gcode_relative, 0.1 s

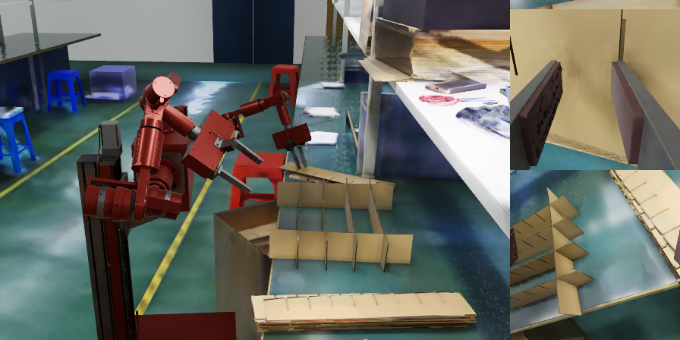R 316 -477 354, 79 1 -62, -33 -84 -43, 94. L 580 431 49, 32 -26 -91, -71 58 -41, 28. Base. Head 0 35. Camera 251 -1724 821, 6 94 -34, 100 -6 0

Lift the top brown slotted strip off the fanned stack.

T2 G91 G1 X-7.5 Y3.2 Z7.3 A-2.5 B-3.2 C-1.8 S28.1
M100 (base) 0.2 -0.1 -0.1
